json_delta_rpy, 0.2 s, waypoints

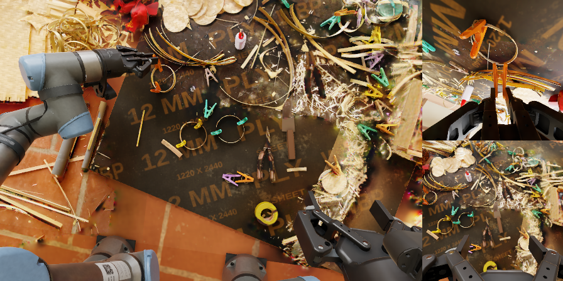R 374 -287 422, 48 -1 -88, -1 -100 1, 88. L 669 136 87, 41 -58 -70, 59 75 -28, 17. Camera 438 -109 763, 0 6 -100, 11 -99 -6

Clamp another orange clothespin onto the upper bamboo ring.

{"left": {"position": {"x": 3.7, "y": 35.8, "z": -2.7}, "rotation": {"roll": -10.2, "pitch": -8.3, "yaw": -0.1}, "grip": 0.00}}
